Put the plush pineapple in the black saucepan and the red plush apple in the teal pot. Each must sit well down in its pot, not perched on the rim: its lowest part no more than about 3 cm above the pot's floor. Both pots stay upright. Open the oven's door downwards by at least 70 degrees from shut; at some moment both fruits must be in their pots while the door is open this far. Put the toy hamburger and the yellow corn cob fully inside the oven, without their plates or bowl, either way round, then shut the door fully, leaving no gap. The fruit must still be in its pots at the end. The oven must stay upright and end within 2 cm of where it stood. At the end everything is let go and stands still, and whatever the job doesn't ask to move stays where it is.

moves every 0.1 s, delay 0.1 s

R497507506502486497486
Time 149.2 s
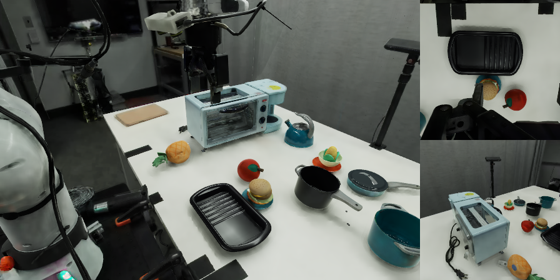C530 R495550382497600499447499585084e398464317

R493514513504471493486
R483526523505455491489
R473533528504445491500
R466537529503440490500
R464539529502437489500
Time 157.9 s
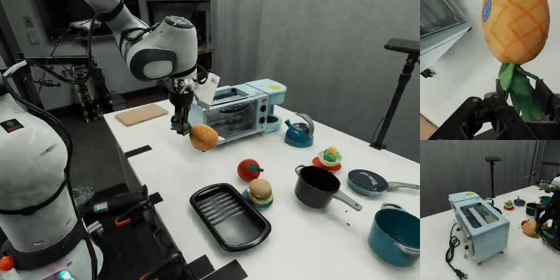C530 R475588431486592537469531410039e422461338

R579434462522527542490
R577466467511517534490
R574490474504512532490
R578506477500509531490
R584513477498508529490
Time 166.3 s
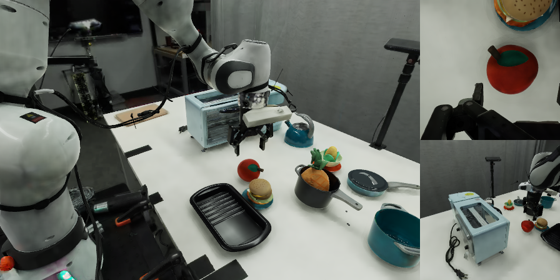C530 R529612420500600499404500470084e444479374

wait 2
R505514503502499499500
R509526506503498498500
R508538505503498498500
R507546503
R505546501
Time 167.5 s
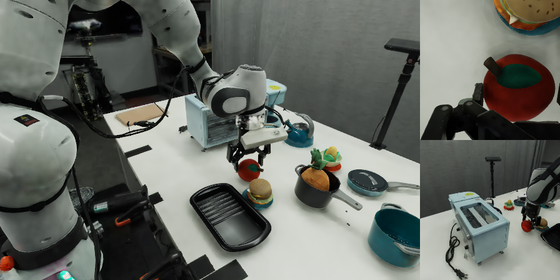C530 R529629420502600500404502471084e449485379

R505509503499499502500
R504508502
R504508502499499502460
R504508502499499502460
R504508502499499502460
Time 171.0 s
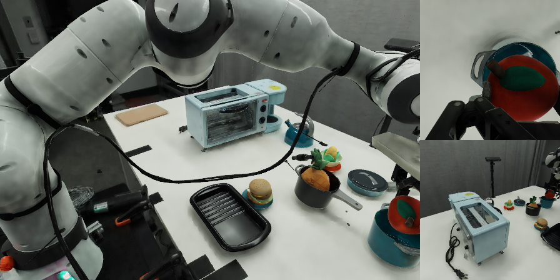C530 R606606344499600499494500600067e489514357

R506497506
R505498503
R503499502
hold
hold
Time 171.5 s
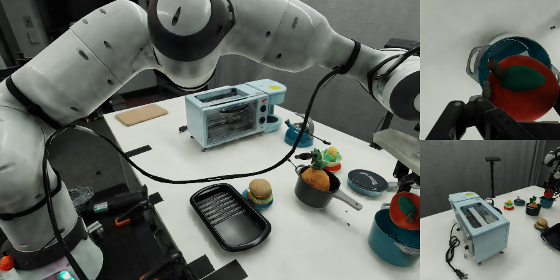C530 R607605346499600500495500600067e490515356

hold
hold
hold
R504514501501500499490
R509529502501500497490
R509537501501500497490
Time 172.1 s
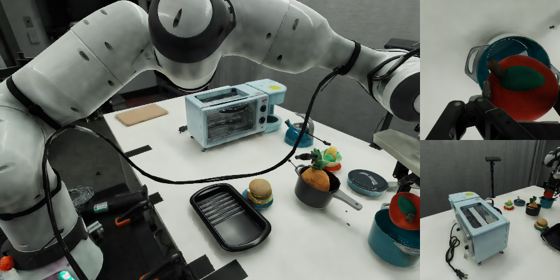C530 R608606346499600501496499600067e490516356

R509540499499500497490
R507537498499499497490
R507532498499499497490
R506526498
R505523498
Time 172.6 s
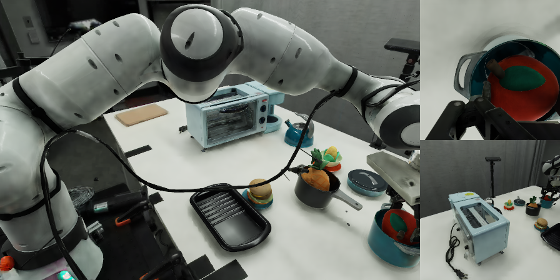C530 R608620347500600502497498600067e492522356

R503514497499499499490
R502507498
R501501498499499500490
R499499498
R499499498499499500514
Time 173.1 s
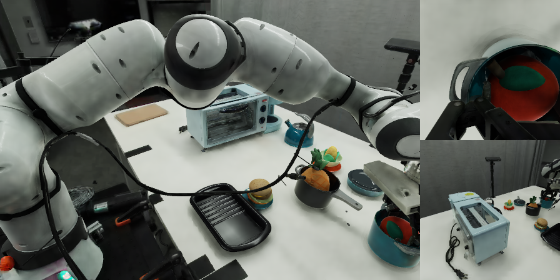C530 R608625346499600501497499600067e493525356

R499500498499499500509
R499499498499499500509
R499499498
R494489497499499502500
R489478497498499504500
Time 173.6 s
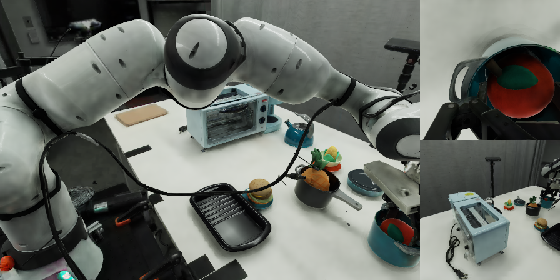C530 R608625346499600501497499600075e493525356

R489463497499498503500
R491451497500498501500
R486449502502497501500
R478453507505496501500
R459457519509493504500
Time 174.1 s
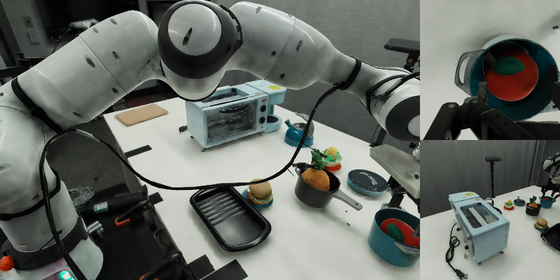C530 R608613348498600504496496600075e491519355

R443460528514491506500
R430460540518490508500e462427500
R423459548522490509500e458426495
R419460554524490509463
R418462556525490508463
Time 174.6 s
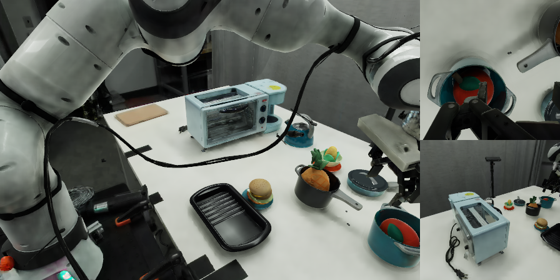C530 R594599359490597521490478597074e484503356

R420468562525490507465
R421474565525490506475
R423483569525491506485
R425489571525491506494
R428495571524491506500
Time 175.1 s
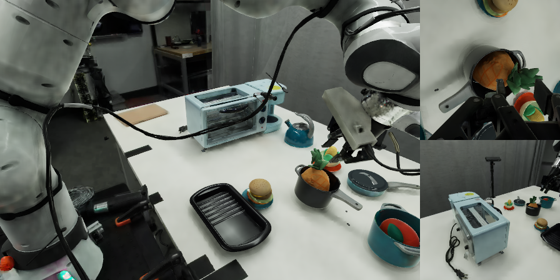C530 R572587384477585547483449584038e474488354

R431498570523492505500
R436499570523492505500
R440499570523493505500
R446499571523493504500e494495501
R451500572523494504500e498500503
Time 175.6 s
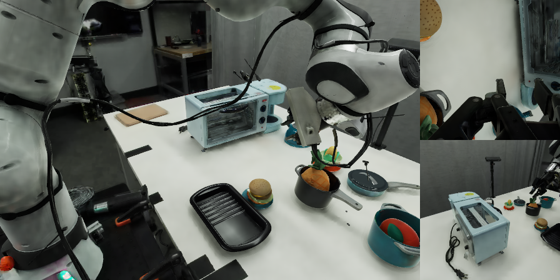C530 R552586413465565568482425563038e470485355

R456501573523494504500
R461503573523495503500
R466506567521496503500
R470508562518496503500
R474510549512496502500
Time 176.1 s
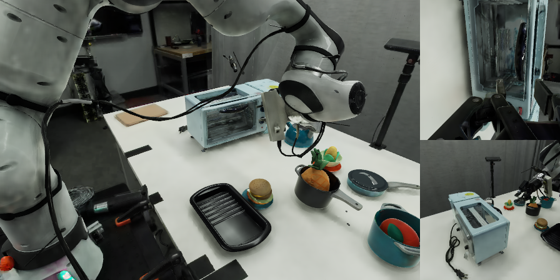C530 R538584443458541581484409537038e472488359

R478511539508497502500
R486510523504498501500
R491509511
R495508503
R495508500
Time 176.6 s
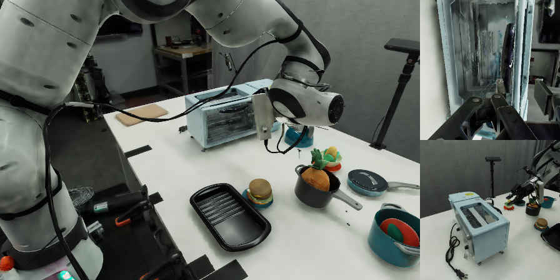C530 R532585455454532583486405529038e474492362

R495508500
R494508500
R495508500
R495506500
R496504499
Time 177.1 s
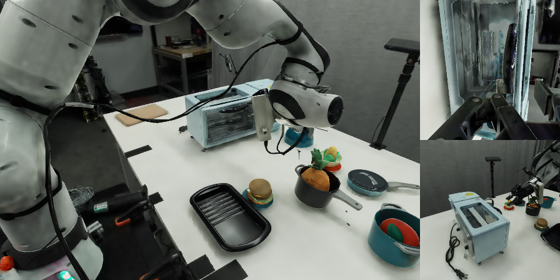C530 R532587456454532583485405528038e474493362

R497502499
R498500498
R499499498
R499499498
R499499498
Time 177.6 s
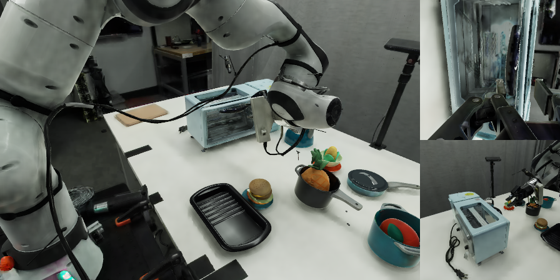C530 R532588456454532583485405528038e474493363

R499498499
R499498499
R499497500
R499497500
R499498500
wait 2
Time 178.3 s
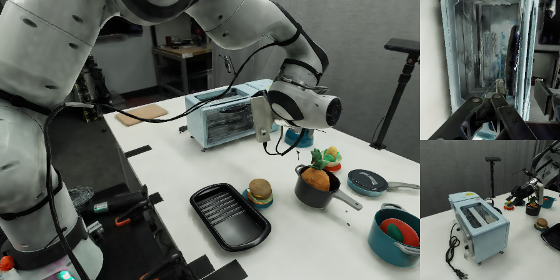C530 R531587455454532583485405528038e473493363

hold
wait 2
R497504511500503499500
R494508522500505498500
R487513533499506497500
R481516540499505498500
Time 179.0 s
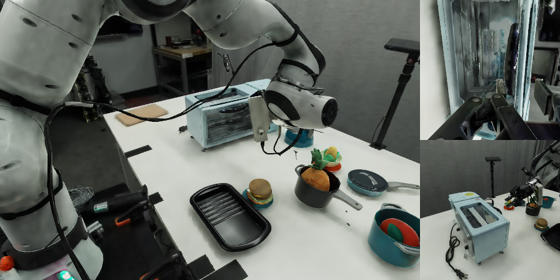C530 R531588458457532584486405528038e473492364

R481515537499503499500
R484513532
R490511523
R494510518500500500500
R498509511
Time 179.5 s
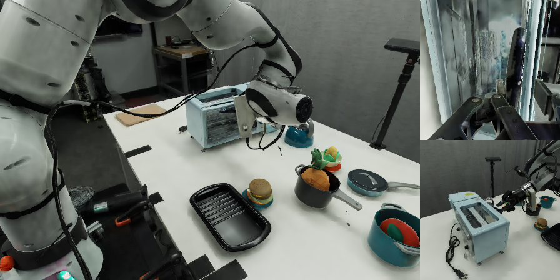C530 R523592471459533585486406529038e469492369

R500509507500499500500
R501508504500499500474
R500507504500498500474
R504509496500498500477
R507507490501498500487
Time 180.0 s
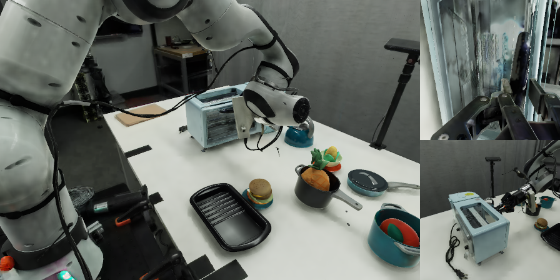C530 R521593471458533585486406530023e469493369

R511509482501498500491
R516513473501498500491
R519518466501498500491
R521522463
R519520467500497498490
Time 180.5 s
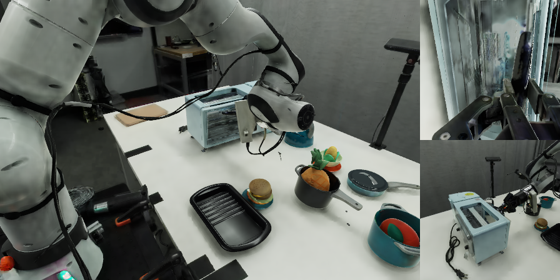C530 R524595465458531586488405528021e472494368

R516517473499497497490
R512512480499496497540
R509509484499496497540
R507511488494496495540
R505514494490497495540
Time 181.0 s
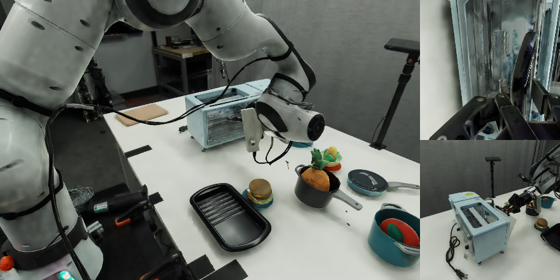C530 R528598459459532585487405529035e473495366

R503523497483497492532
R503530498477498489523
R505538495473498488514
R506541491472499488505
R507545488472499488500
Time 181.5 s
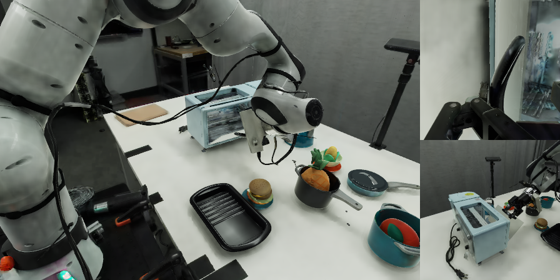C530 R529608456462554575475416548072e470494370

R508547486473500488500
R507545488477500490500
R507543491480500492500
R506538494487500495500
R506533496492501498500e508517508
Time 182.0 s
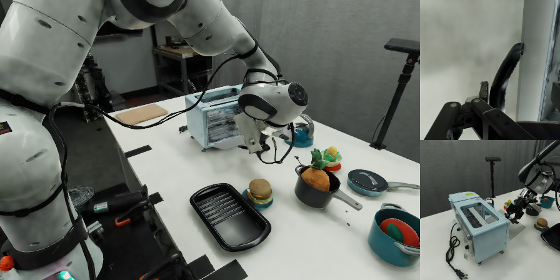C530 R530622452471577557464436568072e466495376

R509523494495501499500
R511515492496500500500
R514507489
R516503486
R517492483
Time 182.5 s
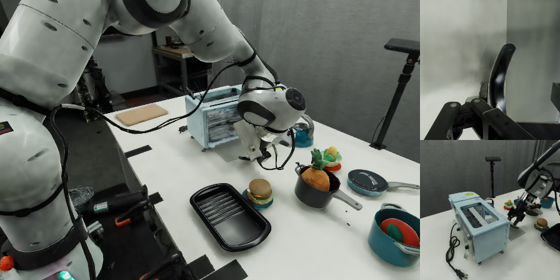C530 R532628447473581553464441572072e466497377

R516481481
R513470484
R509461487
R503470492
R498482495
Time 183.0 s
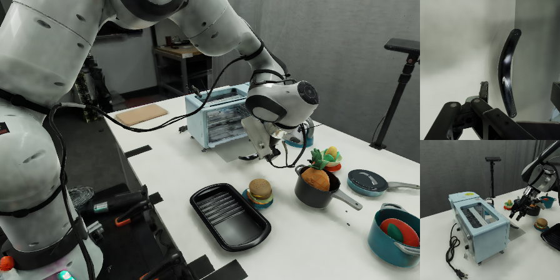C530 R538619442475581553462441571072e467494374

R495494496498500503500
R495501497498500503500
R498502498
hold
hold
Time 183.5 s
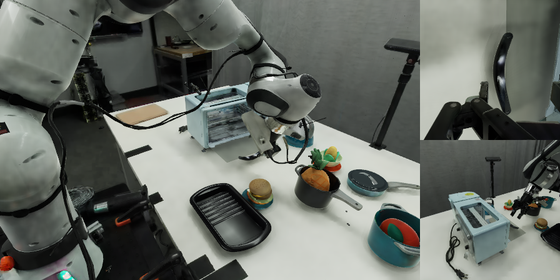C530 R537618440473581552464441572072e466492373

R502499502
R502499503
R502499503
R503499503
R503499502
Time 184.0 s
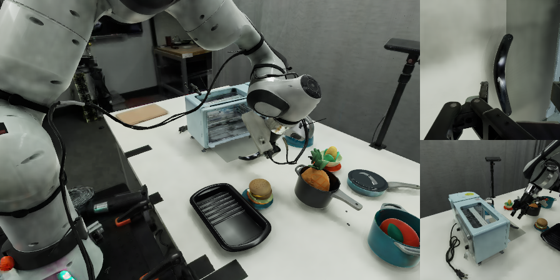C530 R537618440472581552464441572072e466492372

R502500501
hold
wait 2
R515499497494504496500
R529498495488508492500
R555495493483514486500
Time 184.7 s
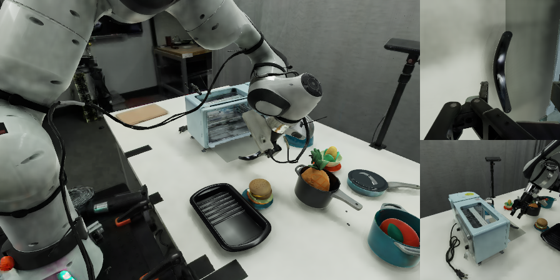C530 R539617440474582551465443574072e466492373

R573493493480518480500
R585493494478521477500
R591495495478522475500
R594498495478522474500
R596499496479521472500
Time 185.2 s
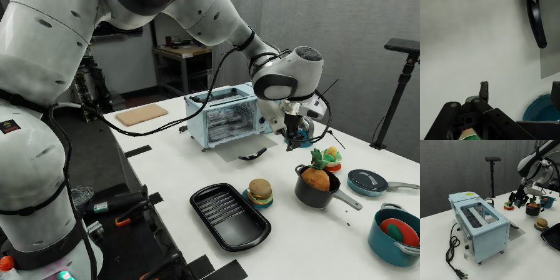C530 R565612436504595532475470592072e464496379

R590500496481519473500
R584499498483517474500
R567499501487512479500
R553499504490507482500e508547518
R535499507493503487500
